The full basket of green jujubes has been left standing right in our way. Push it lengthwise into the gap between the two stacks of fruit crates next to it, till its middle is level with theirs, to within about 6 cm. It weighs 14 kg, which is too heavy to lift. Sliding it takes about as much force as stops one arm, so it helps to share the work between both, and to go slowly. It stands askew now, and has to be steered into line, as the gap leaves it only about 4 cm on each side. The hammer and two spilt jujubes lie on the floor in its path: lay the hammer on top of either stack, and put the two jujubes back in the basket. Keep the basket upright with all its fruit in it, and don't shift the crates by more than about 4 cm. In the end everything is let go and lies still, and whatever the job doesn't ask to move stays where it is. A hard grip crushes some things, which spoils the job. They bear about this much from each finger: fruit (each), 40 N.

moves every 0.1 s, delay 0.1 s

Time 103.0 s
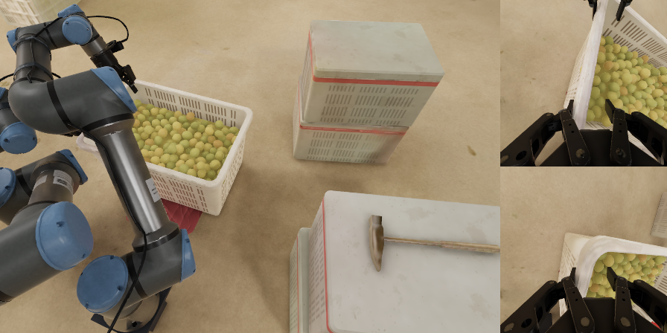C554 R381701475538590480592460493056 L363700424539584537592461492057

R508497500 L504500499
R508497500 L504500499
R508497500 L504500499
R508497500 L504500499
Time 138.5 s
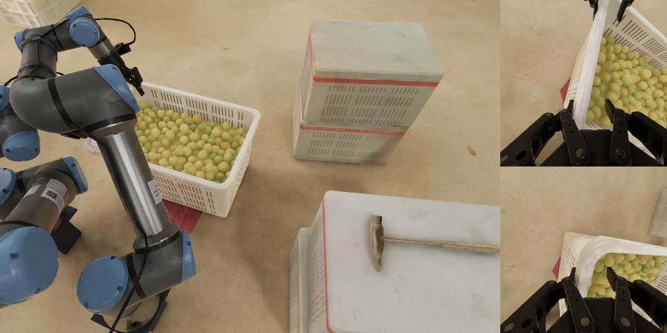C554 R387702472538590479591460495056 L370700421539585535592460495057

R500500500 L500500500500500500500
R500500500500500500500 L500500500
R498495500
R497495499 L498502501
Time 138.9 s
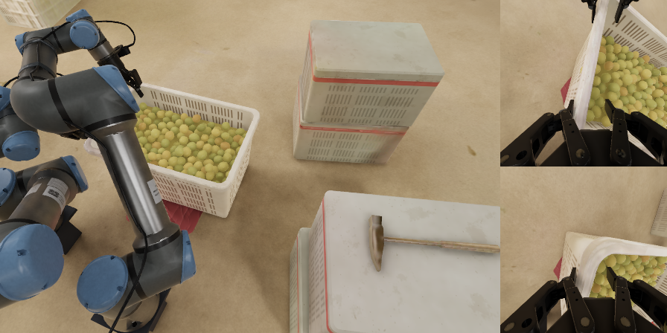C554 R386703472538590478592460495056 L369700421539585535592460495056

R497498500 L500501499
R499498500
hold
hold
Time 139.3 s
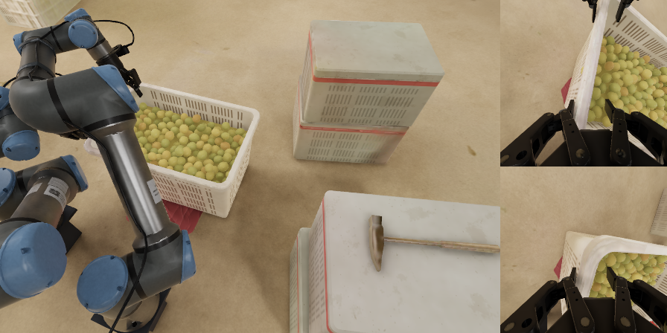C554 R386703472538590478591460494056 L369700421539585535592460495056

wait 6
R501500500 L501501499
R502499501500500499500 L501502499500500499500
R503499501 L501502498
R504500501 L501501498
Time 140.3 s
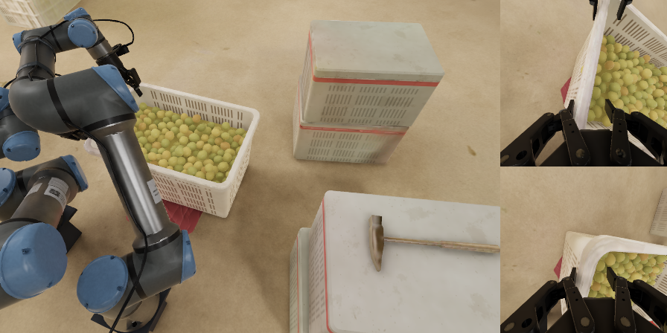C554 R386702472538590479591460494056 L369701421540585535591460495056

R504502499 L502500499
R505502499
R505500499 L502500500
R505500500
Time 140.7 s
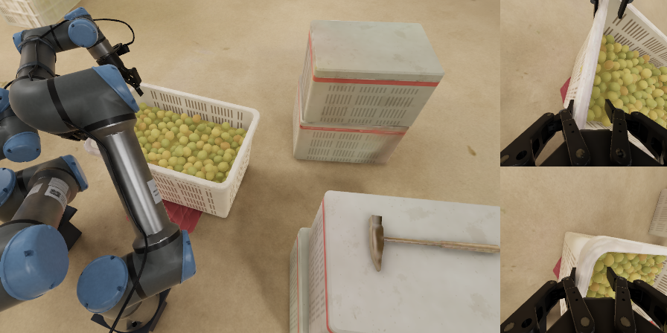C554 R386702472538590479591460494056 L370701421540585535591460495056

R506499499 L502499499
R507499499 L503499499
R508499499 L503499499
R508498499 L503498499
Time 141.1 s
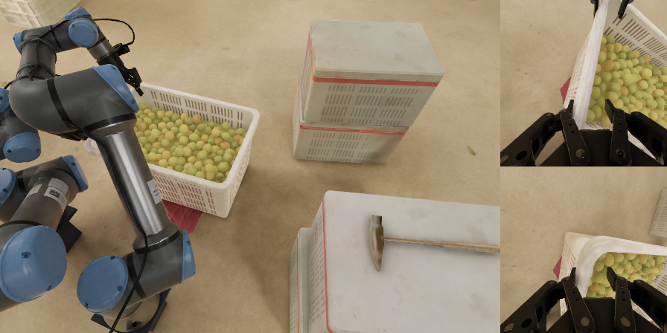C554 R386702472538590479591460494056 L370701420539585535592460495057

R508497499 L503498499
R509497499 L504497499
R509497500 L504497500
R509496500 L504496499
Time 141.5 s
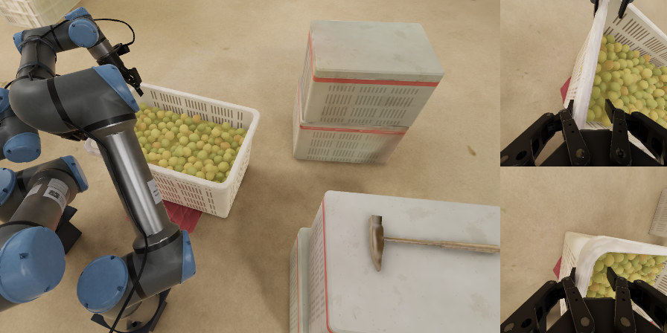C554 R386702472538590479592460495056 L370701420539585535592460495057

R509496500 L504496499
R509496499 L504496499
R509496500 L504496500
R509496500 L504496500
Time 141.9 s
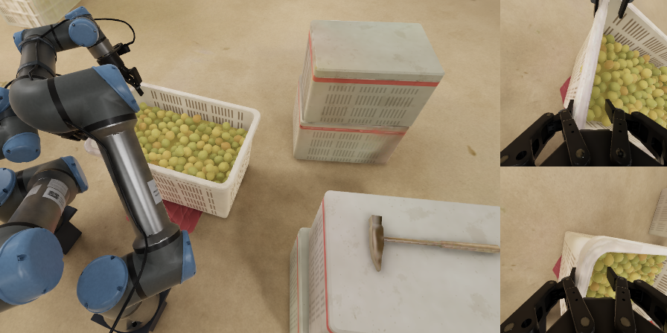C554 R387701472538590479592460495056 L370700420539585535592460495057

R509496500 L504497500
R509497500 L504497500
R509497500 L503498500
R509497500 L504498500
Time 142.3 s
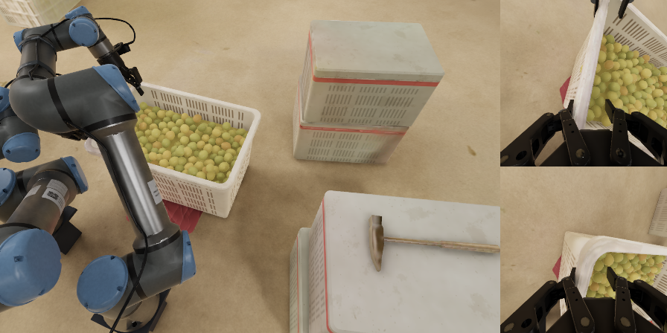C554 R387701472538590479592460494056 L371700420539585535592460495057

R509498500 L503498500
R509498500 L504498500
R509498500 L503498500
R509498500 L504498500
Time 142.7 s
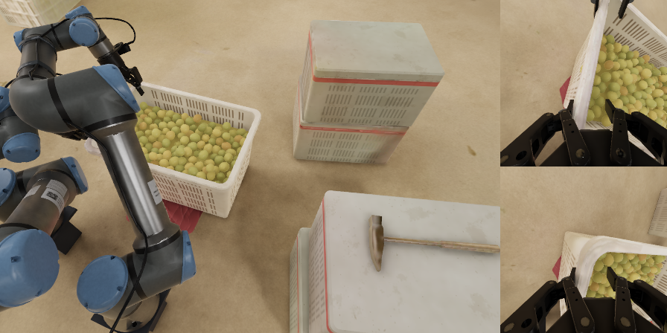C554 R387701472538590479592460494057 L371700420539585535592460495057

R509498500 L504498500
R510498500 L504498500
R509498500 L504499500
R509498500 L504499500
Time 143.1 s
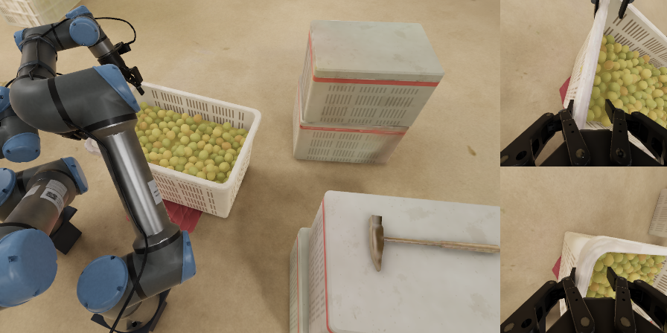C554 R388700472538590479592460494057 L371700420539585535592460495057

R510499500 L504499500
R510498499 L504499499
R500500500500500500500 L500500500500500500500
R500500500 L500500500
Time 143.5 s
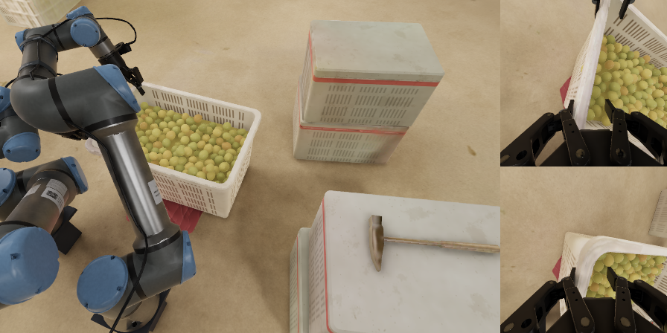C554 R388701473538590479592460494056 L371701420539585535592460495057

R498498498 L499498503
R498499498 L496497501
R493500499 L494499499
R493500498 L496498500
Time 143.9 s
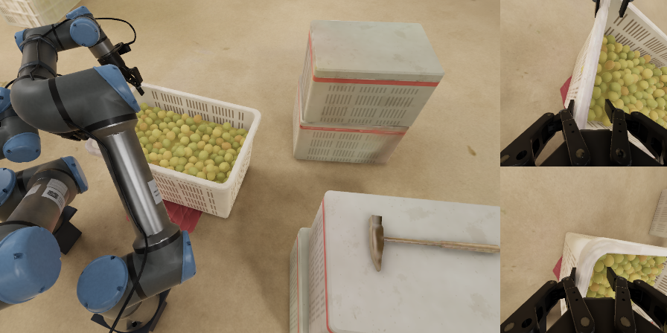C554 R387701473538590479592460494056 L370701420539585535592460495056

R496500499
R500502499
R500502499
hold
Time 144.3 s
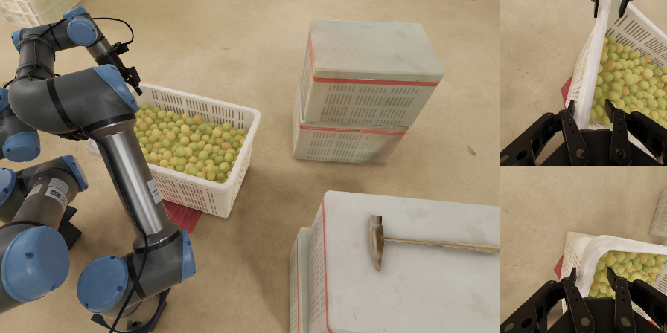C554 R386701472538590479592460494056 L369701420539585535592460495056

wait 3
R501502500 L501501500500501499500
R503503500500500499500
R504503500 L502502500
R505503500 L502502499
R505503500 L503502499
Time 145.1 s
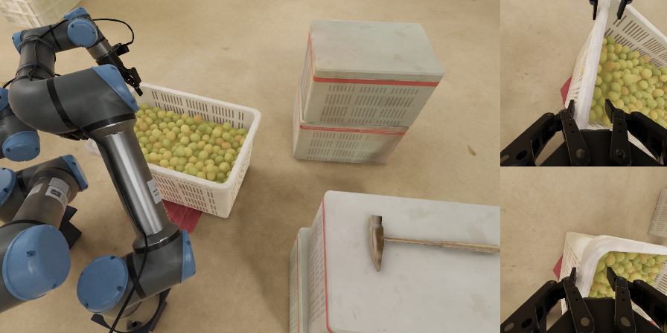C554 R386702472539590479591459494056 L370700420540585535591460494056

R505502500 L503502500
R505500500 L503502500
R504499500 L502501499
R505498500 L502500499
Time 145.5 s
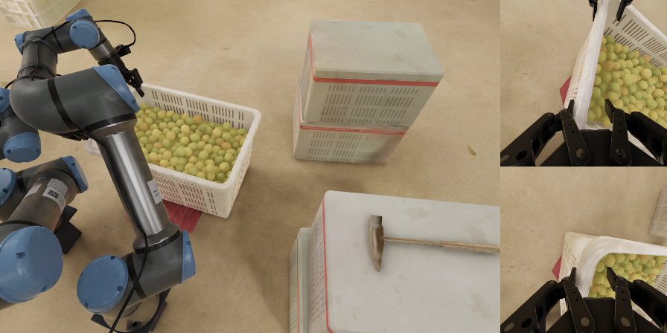C554 R387703472539590479591459494056 L370701421540585535591460494056

R504497500 L502500499
R505497500 L502500500
R506497500 L503500500
R506496500 L503499500
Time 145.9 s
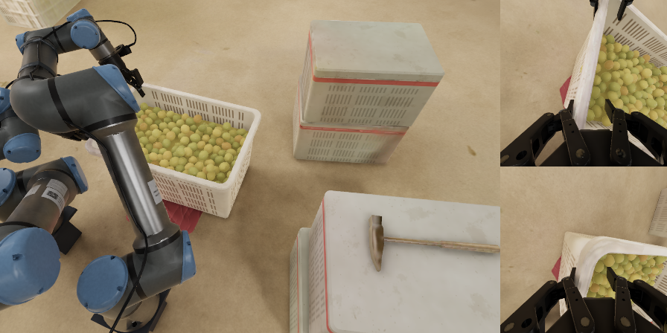C554 R388703472538590479591460495056 L371701420539585535592460495057

R506496500 L503499499
R507495500 L503498499
R507495500 L503498499
R507494500 L504497500
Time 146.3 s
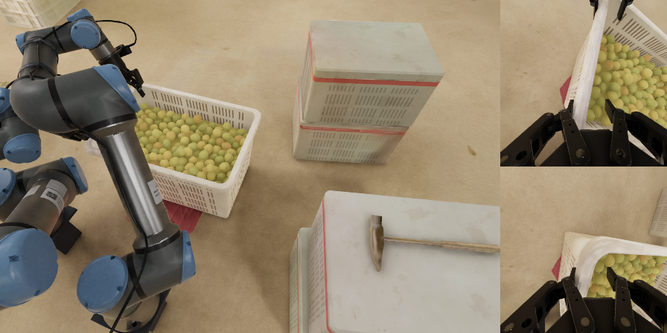C554 R388703472538590479591460495056 L371701420539585535592460495057

R508494500 L504497500
R508493500 L504496500
R508494500 L504497500
R508494500 L504497500
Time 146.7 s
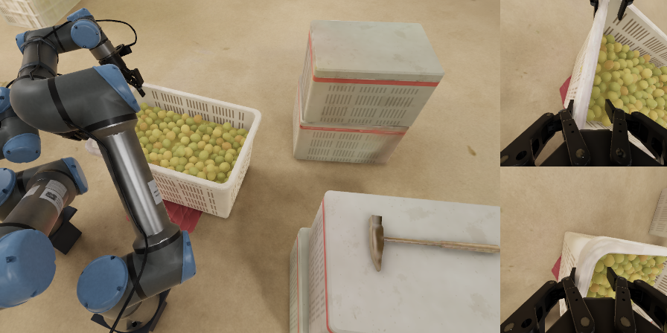C554 R388702472538590479591460495056 L371700420539585535592460495057

R508494500 L504497500
R507494500 L504497500
R507494500 L504497500
R507495501 L503498500
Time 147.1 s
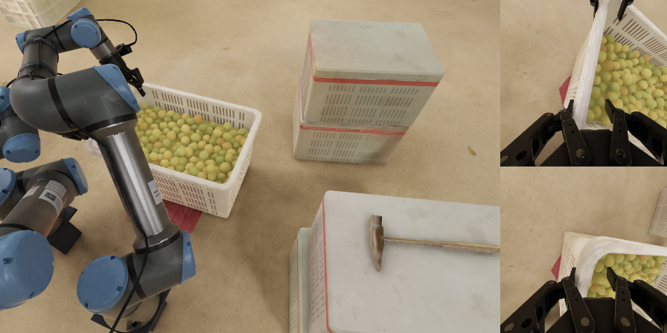C554 R389702472538590479591460495056 L371700420539585535592460495057

R508495501 L504498500
R508495501 L504498500
R508496501 L504499500
R508496500 L504499500
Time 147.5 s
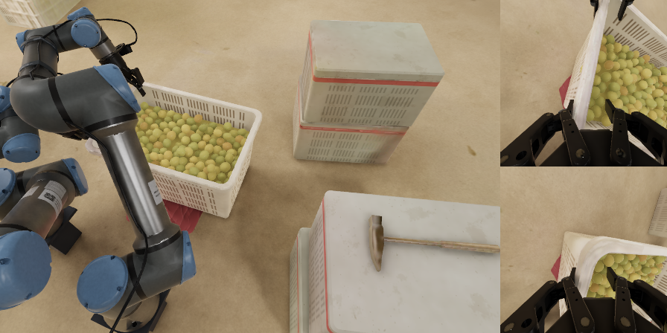C554 R389701472538590479591460495056 L372700420539585535592461495057

R508496500 L504499500
R508496500 L504499500
R508496500 L504499500
R509496500 L504499500
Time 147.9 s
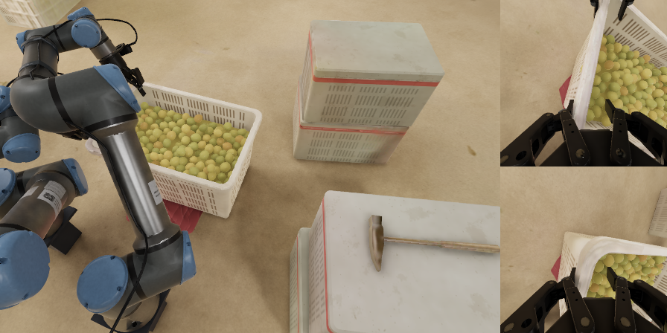C554 R389702472538590479592460495056 L372700420539585535592461495057

R509496500 L505499499
R509496500 L505499499
R509496500 L505499499
R509497500 L505500499
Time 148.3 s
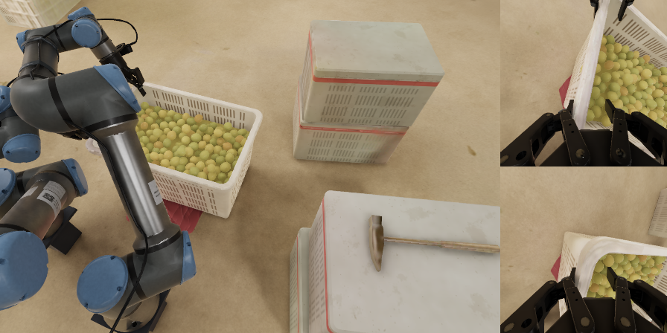C554 R389702472538590479592460495056 L372700420539585535592461495057

R500500500 L500500500500500500500
R500500500500500500500 L500500500
R499500500
R495500500
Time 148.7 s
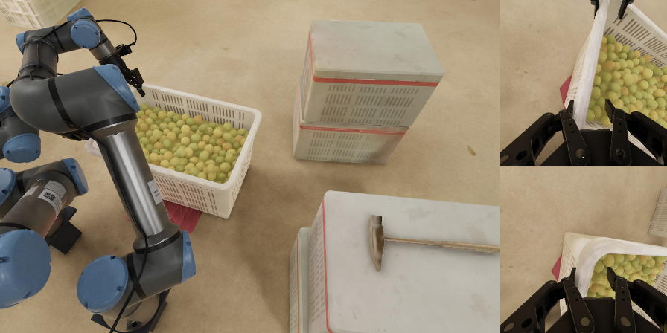C554 R388702472538590479591460494056 L371701420538586535592461495056

R496499501
R496500501
hold
hold
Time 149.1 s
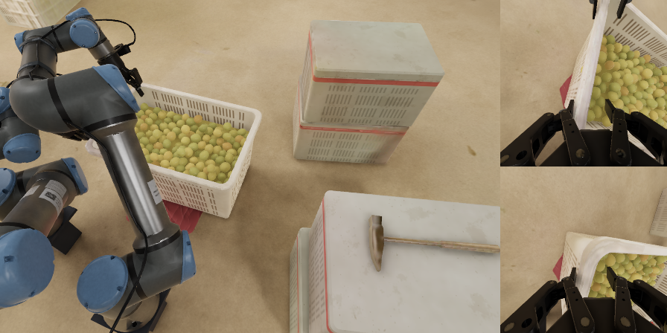C554 R387702472538590479592460494056 L371701420539585535592461495056

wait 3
R502500499 L501500499
R503499498499501499500 L501501499500500499500
R504499498 L502501498
R505498499 L502501498
R505500499 L502500498
R505499499 L502500498
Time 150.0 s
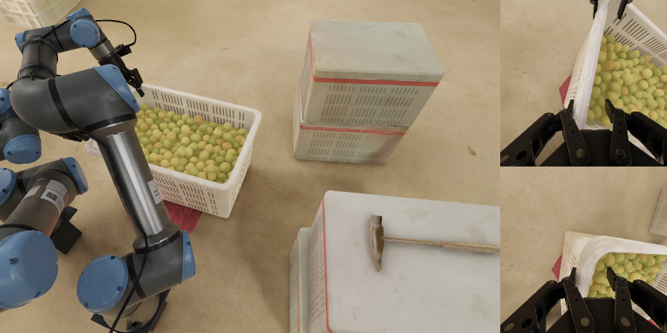C554 R388702471538590477591459494056 L371701420539585535592460495057

R504497500 L503500499
R500500500 L500500500
hold
L495501502
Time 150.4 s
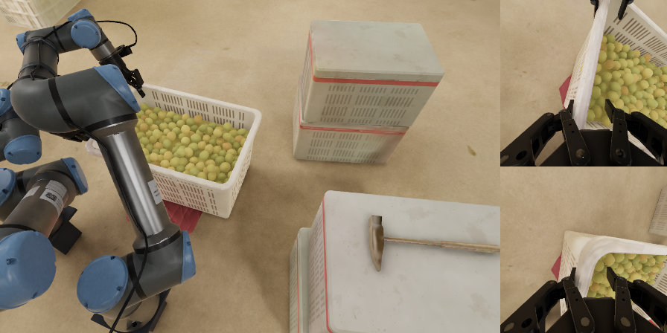C554 R388703471538590477591459494056 L371702420539585535592460495056

L495500501
L496499501
hold
hold
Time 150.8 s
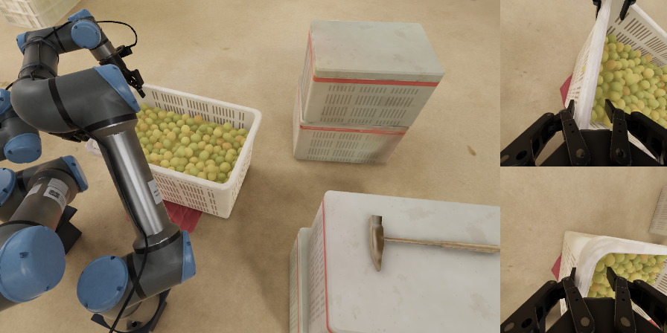C554 R388703471538590477591459494056 L370702420540585535591460495056

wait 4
L501499500
R500498500 L503498499
R500498501 L504498498
R500498501 L505498498
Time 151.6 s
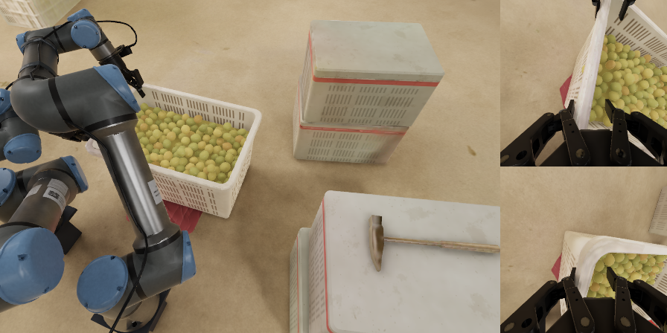C554 R388703471538590477591459494056 L371701420539585535591460495056

R502498501 L503498499
R503499500 L503499500
R504499500 L503499500
R505498500 L504499500
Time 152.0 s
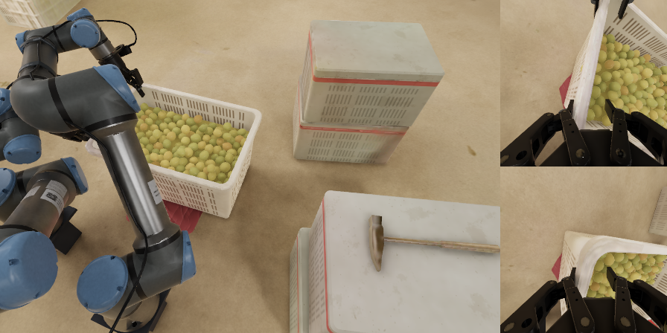C554 R388702471538590478591460494056 L371701420539585535592460495057

R507498500 L504498499
R508498500 L505498499
R508497500 L505498499
R508497500 L505497499
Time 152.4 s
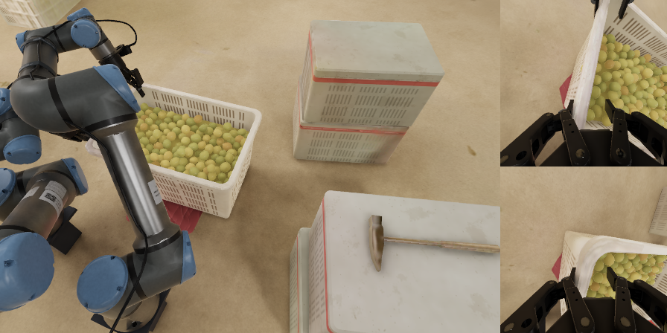C554 R388702471538590478591460494056 L371701420538585535592461495057

R508496500 L505497499
R500500500 L500500500500500500500
R500500500 L500500500
R498503500 L494503503
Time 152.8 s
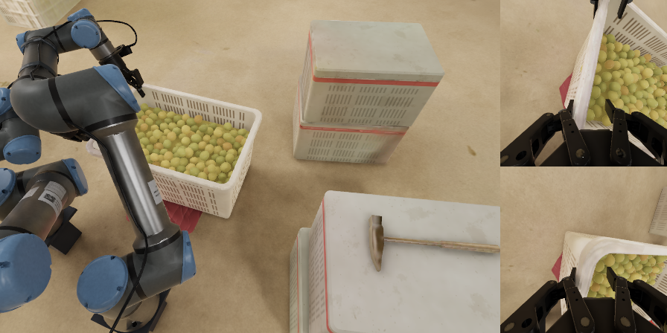C554 R388702471538590478591460494056 L371701420538586535592461495057

R497504501 L495506502
R498504501 L497506500
R499503501 L499504500
R500503501
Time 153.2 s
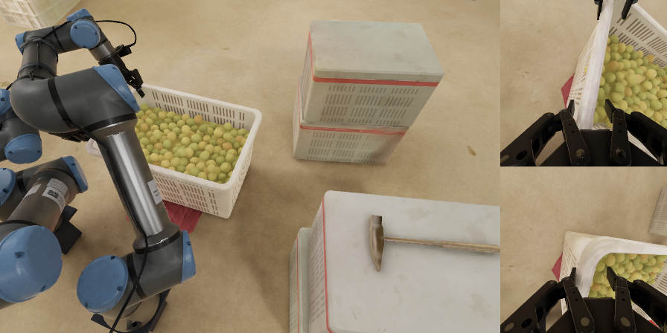C554 R388703471538590478591459494056 L370702420538586535592461495056

R500502500
hold
hold
hold
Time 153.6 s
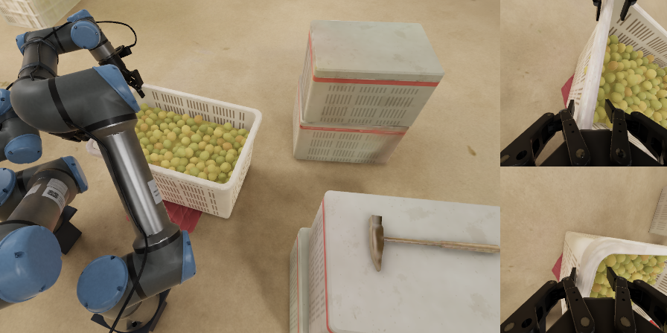C554 R388703471538590478591459494056 L370702420538586535592461495056

hold
L501500498500500499500
R501499500500499500500 L502499498501501498500
R501498500 L503498498
R502497499 L503498499
R501496499 L503498498
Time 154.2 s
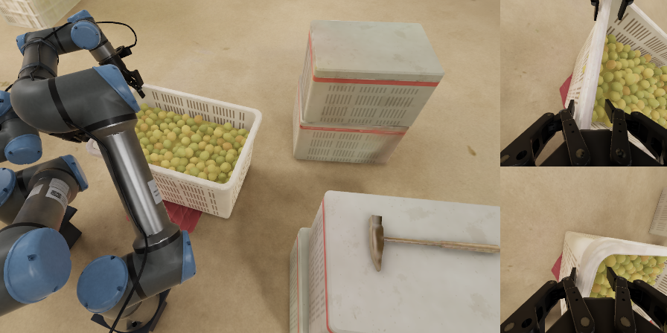C554 R388703471539589478591459495056 L370702420540585535591459494056

R501496499 L503498498
R501497500 L503498498
R502497500 L503497498
R503497500 L503497499
